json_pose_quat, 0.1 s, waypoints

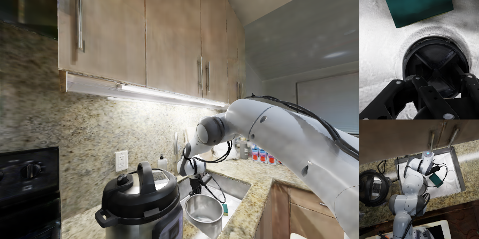R 583 -331 -126, -11 -2 -99, -15 99 0, 37. Camera 117 321 436, 69 -73 1, -73 -69 -2
{"arm": {"position": [0.583, -0.331, -0.126], "rotation": [0.053, 0.076, -0.996, 0.004], "gripper": 0.037}}

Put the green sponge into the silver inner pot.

{"arm": {"position": [0.583, -0.331, -0.117], "rotation": [0.055, 0.078, -0.995, 0.003]}}
